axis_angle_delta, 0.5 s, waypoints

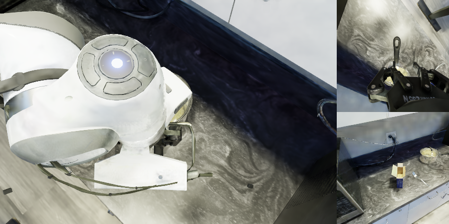R 662 -238 185, 12 9 -99, -63 78 -1, 60. Camera 534 -402 722, 36 29 -89, 65 -76 1

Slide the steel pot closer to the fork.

position: 2.4 -0.7 -0.6; rotation: 0.78 -0.14 0.62 1.6; gripper: 6.0
